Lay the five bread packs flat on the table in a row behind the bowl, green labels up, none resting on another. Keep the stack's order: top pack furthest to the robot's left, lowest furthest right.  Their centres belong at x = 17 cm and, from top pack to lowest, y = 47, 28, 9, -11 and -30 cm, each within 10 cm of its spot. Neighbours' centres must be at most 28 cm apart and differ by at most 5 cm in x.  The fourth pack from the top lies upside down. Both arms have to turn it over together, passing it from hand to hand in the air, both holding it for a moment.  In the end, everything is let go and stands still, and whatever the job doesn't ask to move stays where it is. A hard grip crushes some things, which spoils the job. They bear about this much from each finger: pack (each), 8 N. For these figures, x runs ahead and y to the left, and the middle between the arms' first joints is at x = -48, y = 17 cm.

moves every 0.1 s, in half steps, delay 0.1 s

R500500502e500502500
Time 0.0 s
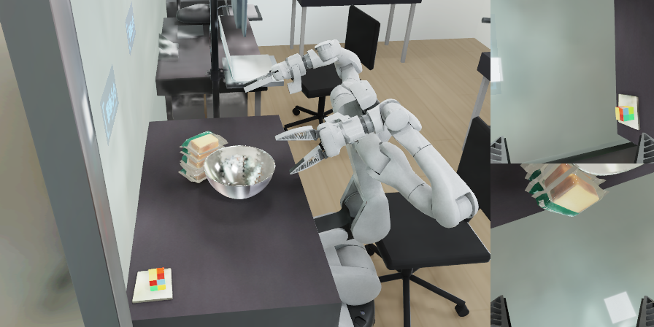C535 R502717695407535489500469405119e610731767 L530708559407536490537593501119e660726525

R495500508494502499500e500510500
R490502517488504499500e500520498
R485498527484506498500e502528498
R483494532480508500500e500536496
R478496538474508499500e496546496
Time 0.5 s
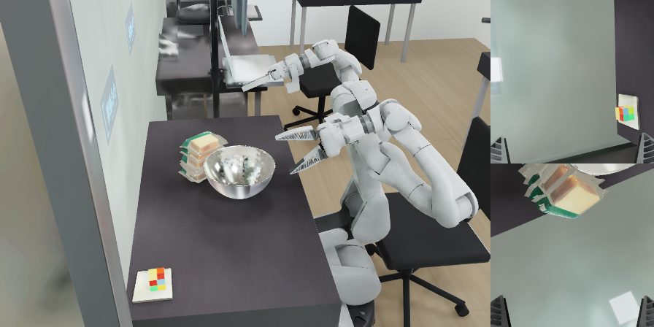C535 R500719698408537488497461408119e610736767 L530708559407536490537593501119e660726525

R474498542470508499500e495554493
R469500543468508499500e489560491
R468504541464508498500e483564488
R464506539462508498500e478568484
R461510532460506496500e472570481
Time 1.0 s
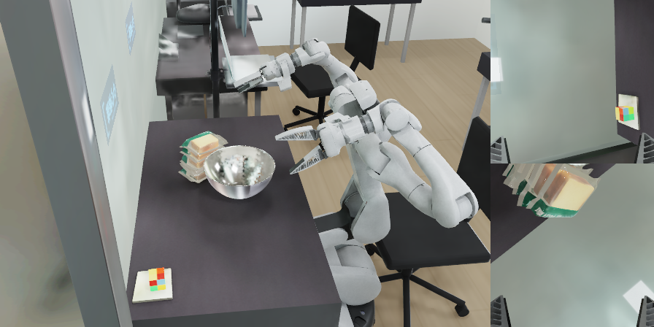C535 R493724706409537483489437423119e607751764 L530708559407536490537593501119e660726525

R455514524458504496500e464572476
R452518513458500496500e459574472
R452518499460498496500e451572467
R449516485460496496500e445566464
R449514473462494496500e442560462
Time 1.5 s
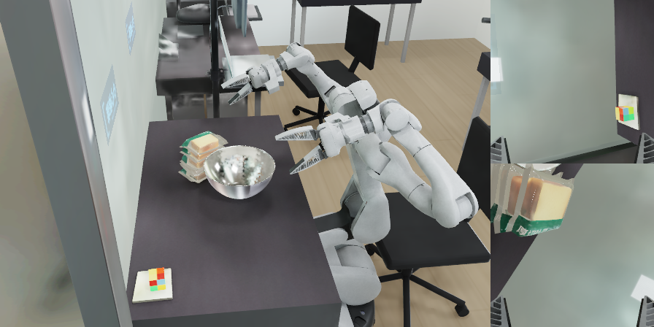C535 R481733707412536468483415450119e598768757 L530708559407536490537593501119e660726525

R450512463466492495500e440552462
R453508451468490495500e438544461
R455506445472488495500e440538462
R460502442476488496500e444530462
R466496442480490496500e447522466
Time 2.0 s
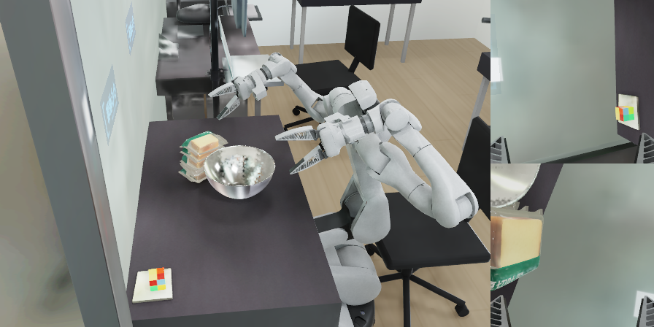C535 R470740693420532450480406472119e584780748 L530708559407536490537593501119e660726525

R471494445484490498500e455518469
R478496456488492499500e462514474
R483494466492494499500e472508481
R490494481496496500500e483502490
R494496495e492500495
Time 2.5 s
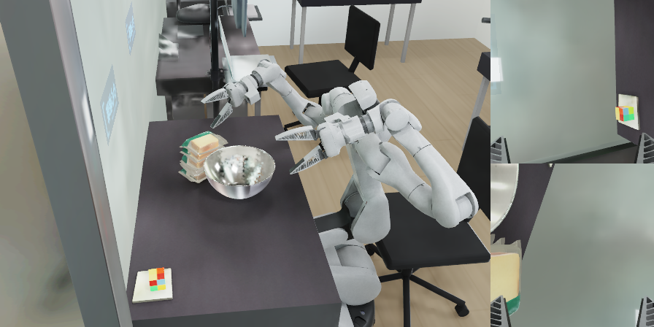C535 R465740680425529440479404481119e574784741 L530708559407536490537593501119e660726525

hold
hold
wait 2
R479506488498498504500
R460510476495494508500
R439510464495492510500e491486511
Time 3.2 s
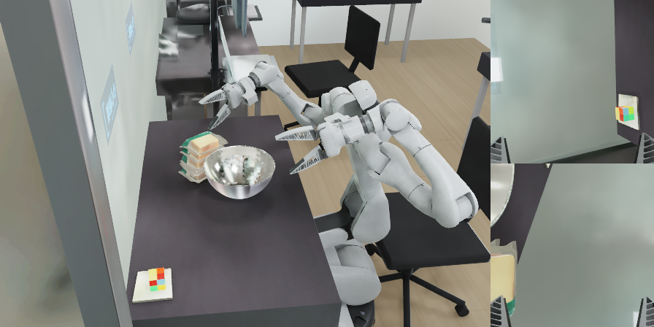C535 R462741678426527439480404482119e572784740 L530708559407536490537593501119e660726525

R424512454495492508500e476476514
R424516452504496496500
R426504452511498489500
R437490463516504486500
R451482473516506484500
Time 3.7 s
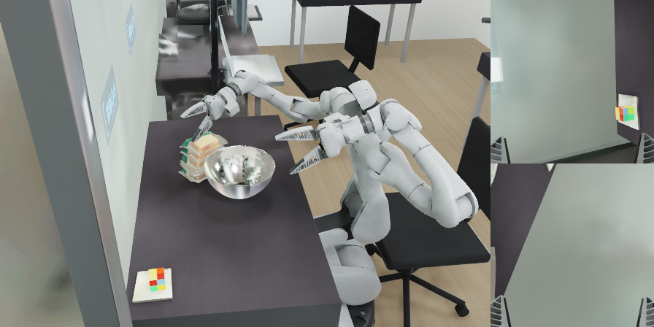C535 R445749664431532435477405478119e561777742 L530708559407536490537593501119e660726525

R460480474514506481500e425414510
R464478478514508481500e425410504
R469480491516510482500
R475484485514508481500
R479502486509506491500e465456490
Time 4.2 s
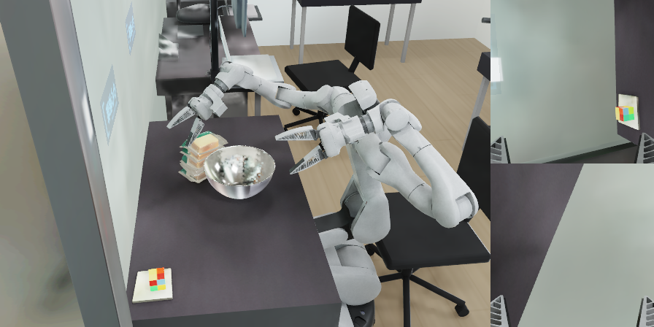C535 R437753657437556445456417466119e544761741 L530708559407536490537593501119e660726525

R483520486504504498500e495474512
R488536499
R492540497
R511530509
R528512519e534478544
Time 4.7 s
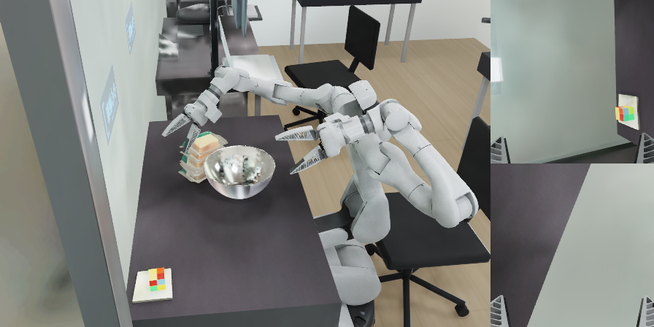C535 R434759655437559449453419465119e542757741 L530708559407536490537593501119e660726525

R534500524e539468550
R531494533
R533496530
R533502528
R532504525
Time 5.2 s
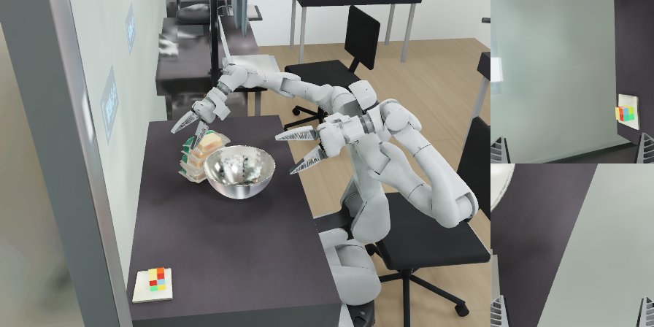C535 R442758661437559449453419465119e550752751 L530708559407536490537593501119e660726525

R530506521
R530488523498500500500
R532470525e529494515
R529464527498500502500e525506509
R532474517494496501500
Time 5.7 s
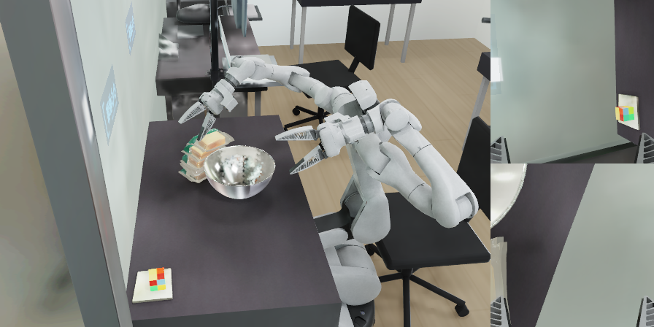C535 R448750667435556448455417466119e558748756 L530708559407536490537593501119e660726525

R534474520493494505500
R530466525493494507500e523544494
R534476526489492507500e514568483
R534456526485492513500
R543470533485492513500
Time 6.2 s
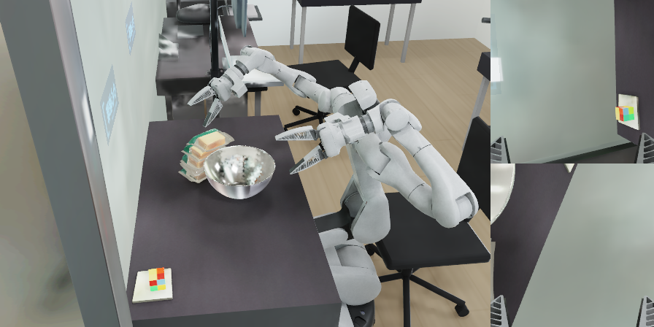C535 R456736674433545441466411471119e565755756 L530708559407536490537593501119e660726525

R548474539482494514500
R560502542482498516500e574584481
R568524543484502516500e603588478
R570562539489504511500
R568570539489508511500
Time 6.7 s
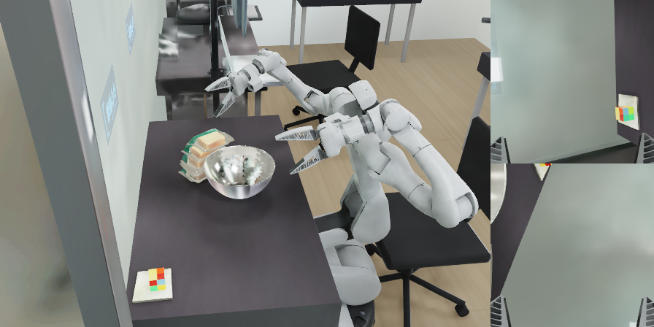C535 R471731685428525435482403482119e580775750 L530708559407536490537593501119e660726525

R565576537489510509500e631578439
R559582532489512507500e637560434
R548594523494510503500
R540590518494510503500
R521576508496508502500
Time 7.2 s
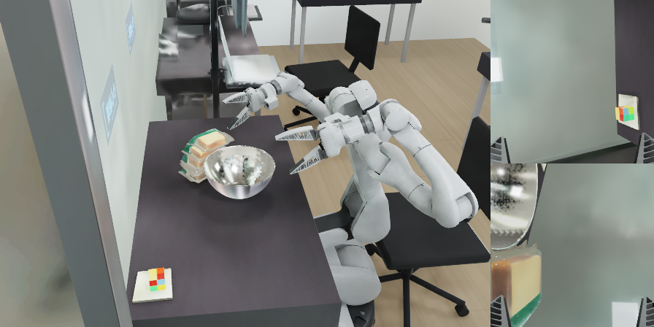C535 R484750693421514441489401490119e607793734 L530708559407536490537593501119e660726525

R506564499
R487546487
R474536481
R464516474
R459504472
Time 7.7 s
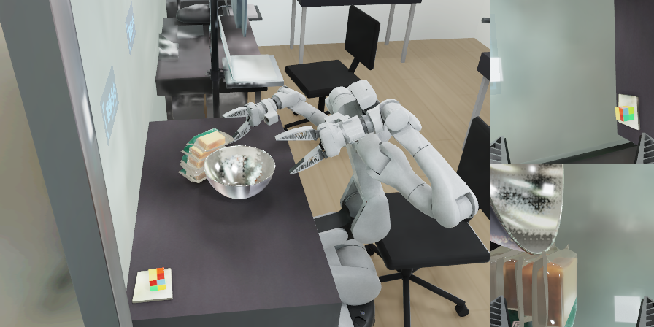C535 R482764690420514442489401491119e612798723 L530708559407536490537593501119e660726525

R462496478
R468494483
R481494492
R492494499
hold
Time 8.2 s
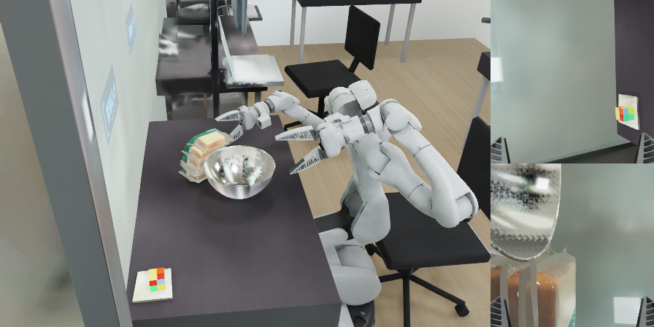C535 R475765685420514442489401492119e606800721 L530708559407536490537593501119e660726525

hold
hold
R498500502500502502460
R498502502500502502460
R502508498500500500460
R502514498500500500460
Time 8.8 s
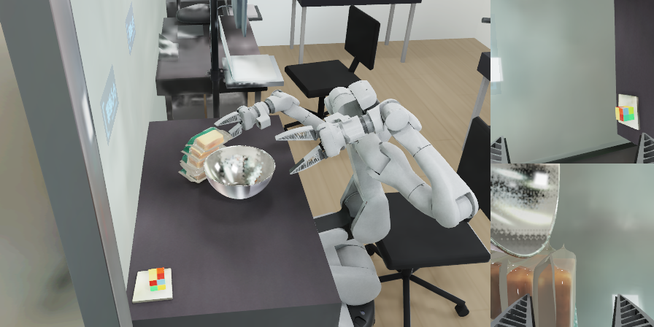C535 R475765686419513443490401492069e607800721 L530708559407536490537593501119e660726525

R500518500500500500467
R500520500500500500491
R500518500
R502516500
R502490500
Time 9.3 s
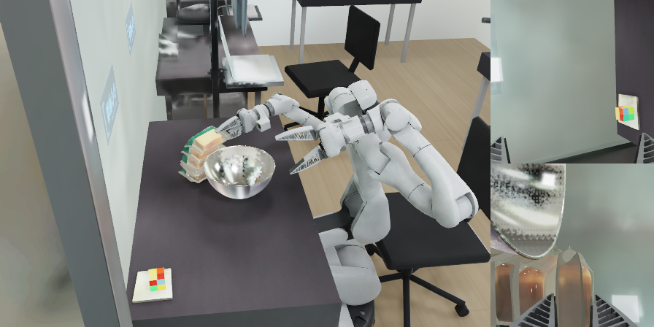C535 R475768686419512443490401492031e607801720 L530708559407536490537593501119e660726525

R502466500
R497446488500494500500
R494440475502488498500
R486450440506476497500
R479462409509464495500
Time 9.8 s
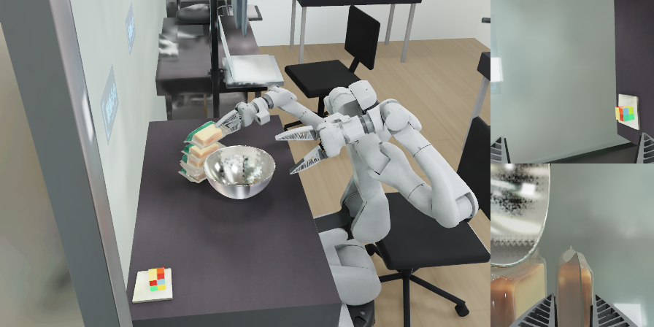C535 R474759681423515437488401491031e599797727 L530708559407536490537593501119e660726525

R474472399511462495500
R470476396513462495500
R474480401512466497500e389432547
R473478411512472501500e398432532
R477484411512474501500
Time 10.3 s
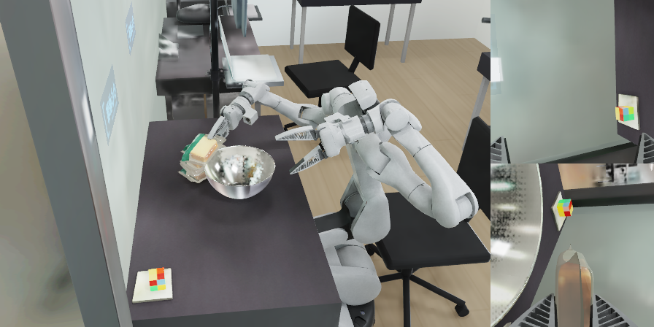C535 R469757653450526417486403478031e572785739 L530708559407536490537593501119e660726525

R477480413510476501500
R477476413508478501500
R477476411508478503500
R478480401508478503500
R477484393508478503500e404454434
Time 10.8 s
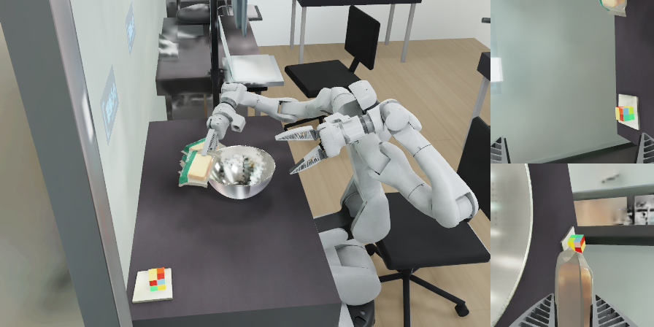C535 R465759629470536412489407466031e548775733 L530708559407536490537593501119e660726525

R478488385508478503500e409450426
R474488385508478505500
R480496377508480503500
R485504372508480503500
R489514372508482503500e448446398
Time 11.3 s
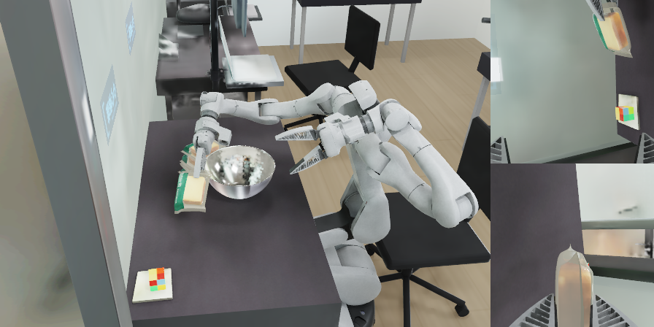C535 R460764600487545411495411456031e528765711 L530708559407536490537593501119e660726525

R493518373508486501500e458444397
R492524379506490501500
R498534377504490500500
R505546388504490500500
R508548398504494500500
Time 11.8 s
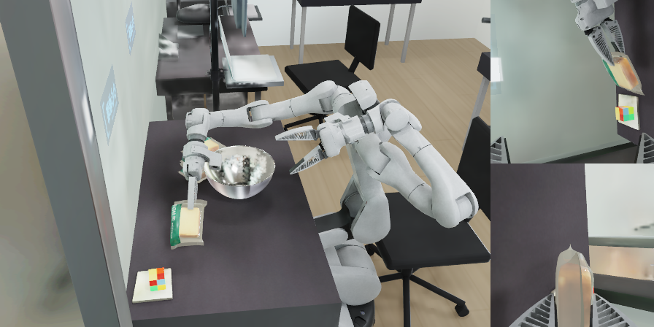C535 R457775571496551414499414449031e521754685 L530708559407536490537593501119e660726525

R510550423
R512550443500498498500
R509546469e510488457
R508536485
R507528491
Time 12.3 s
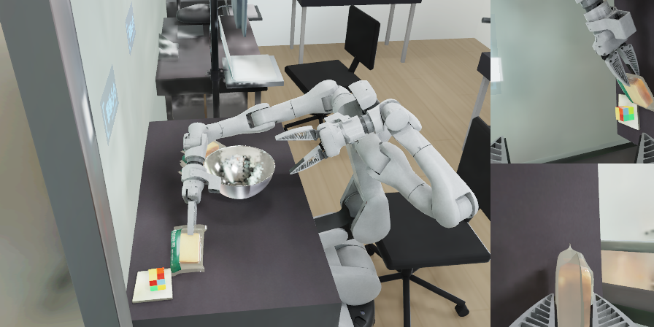C535 R457788557497553415499415447031e523749670 L530708559407536490537593501119e660726525

R507532495
R506518497
R504506498
R504500498
R504500498
